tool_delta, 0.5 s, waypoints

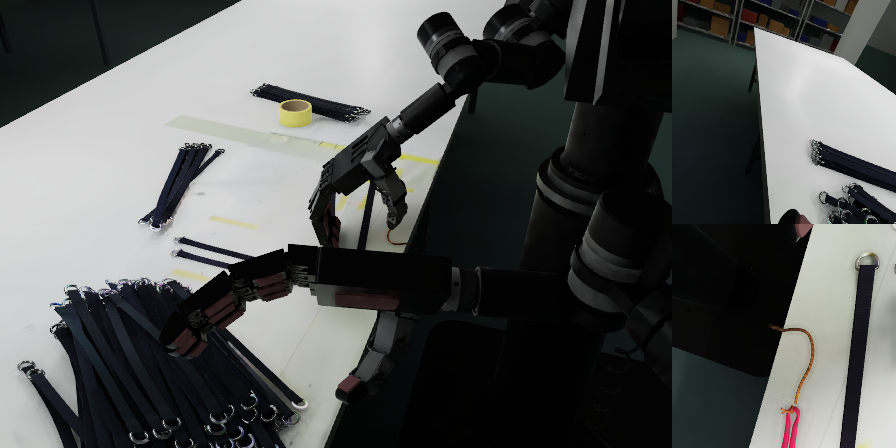R 84 624 909, -21 64 -74, -25 70 67, 104, tips -35 85 166, 35 195 214, 32 218 187, 29 241 160. L -20 495 410, -54 82 20, 75 35 57, 122, tips -34 -91 164, 69 -223 214, 66 -250 188, 62 -267 155. Camera 704, 0 57 82, 100 0 0

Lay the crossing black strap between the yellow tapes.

R506517486511476478501t500500500i500500500m500500500r500499500 Lt500500500m499500500r499500500
